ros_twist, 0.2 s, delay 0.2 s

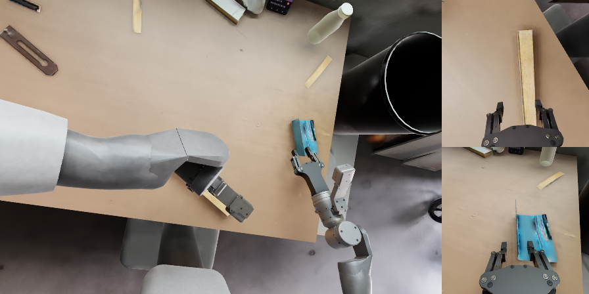R 386 -303 40, 81 31 -49, 36 -93 0, 38. L 265 -7 98, -13 -22 -97, -86 51 0, 59. Camera 308 80 699, 7 -19 -98, 19 -96 20

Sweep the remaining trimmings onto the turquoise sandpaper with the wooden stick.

right_twist: {linear: {x: -0.092, y: -0.036, z: 0.078}, angular: {x: 0.00, y: 0.00, z: 0.00}}
right_gripper: {position: 0.040}
left_twist: {linear: {x: 0.000, y: 0.000, z: 0.000}, angular: {x: 0.00, y: 0.00, z: 0.00}}
left_gripper: {position: 0.060}
